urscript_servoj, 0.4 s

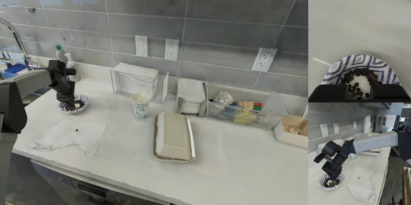R joints 23 142 126 -39 0 0, 537 226 35, 53 22 -82, 38 -92 0, 5. Camera 53 -374 564, 75 24 -62, 32 -95 2
servoj([0.3981, 2.4767, 2.2010, -0.6876, 0.0016, 0.0051])
rq_move(237)

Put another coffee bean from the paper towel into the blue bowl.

servoj([0.3980, 2.4647, 2.1794, -0.6695, 0.0011, 0.0057])
rq_move(196)
